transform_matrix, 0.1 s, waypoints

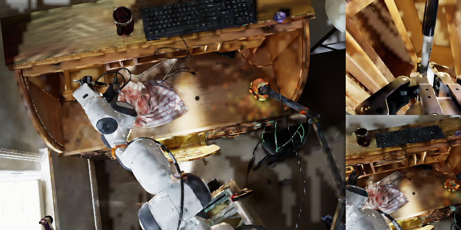R 822 78 312, 82 6 -57, -49 60 -64, 10. Camera 291 -42 1385, 19 -12 -98, -54 -84 0
matrix: -0.303 -0.491 0.817 0.822 -0.800 0.596 0.061 0.078 -0.517 -0.635 -0.573 0.312; gripper: 0.010

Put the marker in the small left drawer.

matrix: -0.332 -0.459 0.824 0.870 -0.790 0.613 0.023 0.106 -0.515 -0.643 -0.566 0.302; gripper: 0.000
